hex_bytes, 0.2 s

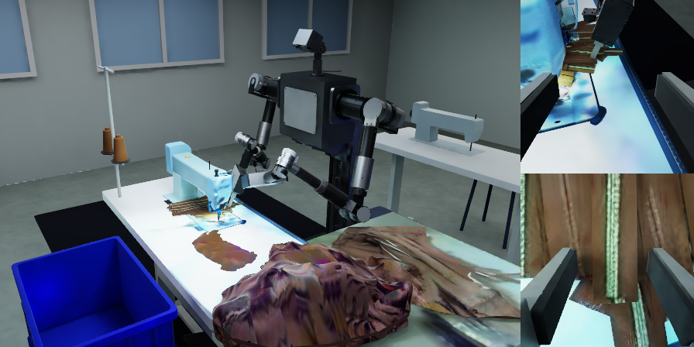R -142 846 1938, -37 93 -7, -20 -1 98, 36. L -20 652 1677, -30 46 84, 94 0 33, 49. Camera 869, 0 34 94, 100 0 0

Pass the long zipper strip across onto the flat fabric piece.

7EC8068207FC80E7FA92A800800800800800800661
